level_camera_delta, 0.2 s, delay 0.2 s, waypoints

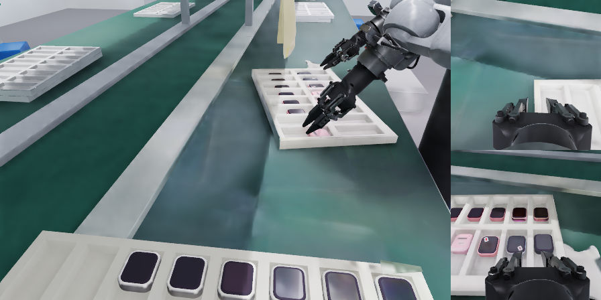R 341 368 1123, -78 62 -7, -8 0 100, 35. L 189 366 676, -64 77 -3, -6 -1 100, 34. Camera 425, -1 54 84, 100 1 0

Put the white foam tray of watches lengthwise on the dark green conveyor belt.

R501504497500500500499 L501503503500499500499
